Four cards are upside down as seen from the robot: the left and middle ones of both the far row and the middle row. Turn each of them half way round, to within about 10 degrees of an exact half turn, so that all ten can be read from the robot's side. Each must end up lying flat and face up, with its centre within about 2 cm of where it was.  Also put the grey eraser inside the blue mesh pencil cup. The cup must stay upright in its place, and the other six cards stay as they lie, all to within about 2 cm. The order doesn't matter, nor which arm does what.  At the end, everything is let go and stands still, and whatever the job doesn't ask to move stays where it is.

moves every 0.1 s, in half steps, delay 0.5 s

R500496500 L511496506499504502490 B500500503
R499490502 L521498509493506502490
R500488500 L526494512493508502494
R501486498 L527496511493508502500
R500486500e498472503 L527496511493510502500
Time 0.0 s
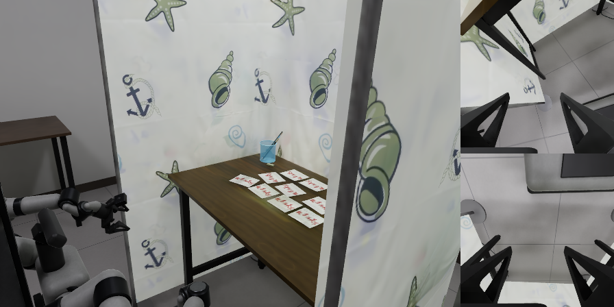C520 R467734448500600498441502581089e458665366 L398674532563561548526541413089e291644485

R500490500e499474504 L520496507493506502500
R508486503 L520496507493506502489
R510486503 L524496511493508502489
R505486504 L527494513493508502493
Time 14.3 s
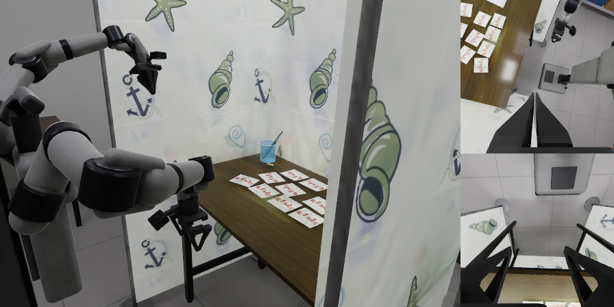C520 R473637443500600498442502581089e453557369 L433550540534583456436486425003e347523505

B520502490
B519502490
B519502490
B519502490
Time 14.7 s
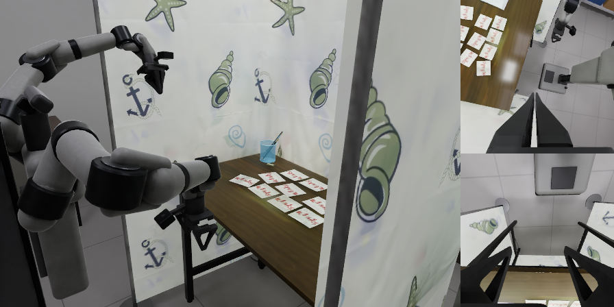C520 R477637444500600498444502583089e456557370 L438550542533583455434486426003e352523509

B519502490
B519502490
B519502490
B519502490
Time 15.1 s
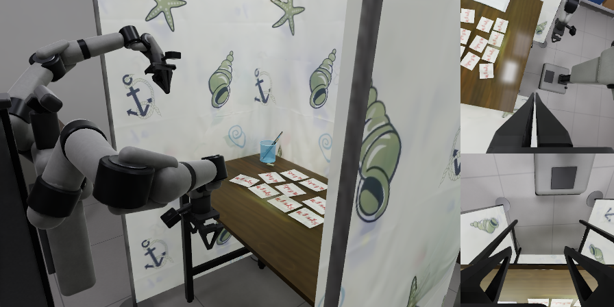C520 R481637445500600498445502584089e458557372 L445550544532583454433486428003e358523513

B520503490
B520502490
B520502490
B520502490
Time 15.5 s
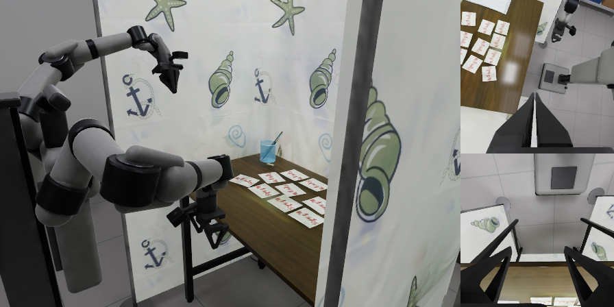C520 R485637446500600498447502585089e461557373 L451550545531583453431486429003e363523516

B519502490
B519502490
B519502490
B519502490
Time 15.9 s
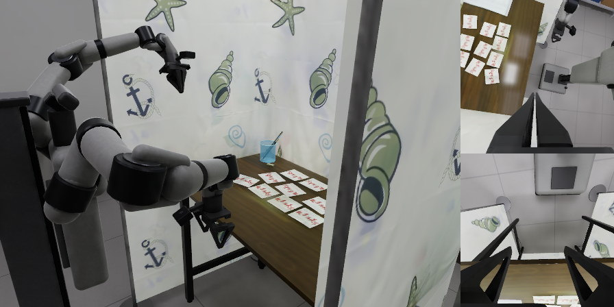C520 R489637447500600498449502586089e463557375 L457550547530583453430486430003e368523519

B519502490
B520501490
B520501490
B520501490
